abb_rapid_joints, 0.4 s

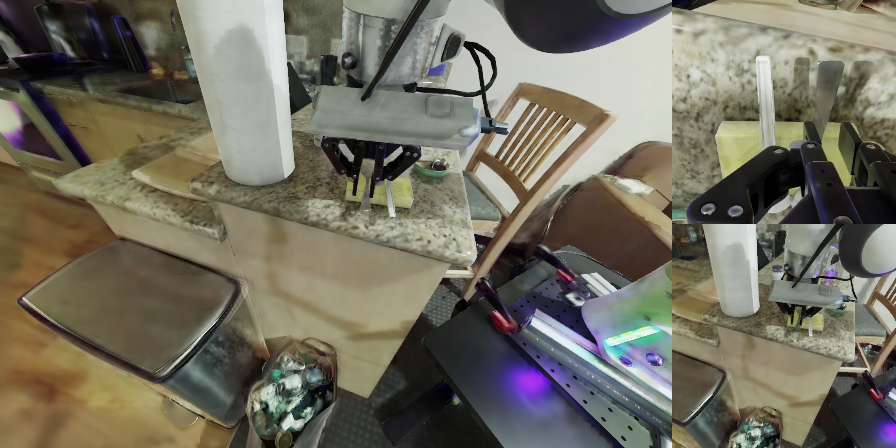R joints -15 -3 65 -132 -12 131 93, 353 370 36, 16 -13 -98, 59 81 -1, 20. Camera 97 570 238, 64 -38 -66, -47 -88 6
MoveAbsJ [-15.0,-3.0,65.5,-132.1,-11.9,131.4,92.7], vmax, fine, tool0;
g_MoveTo 19.9;

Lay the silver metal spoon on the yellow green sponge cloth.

MoveAbsJ [-11.9,-13.5,59.5,-126.4,2.5,121.0,80.3], vmax, fine, tool0;
g_MoveTo 72.7;
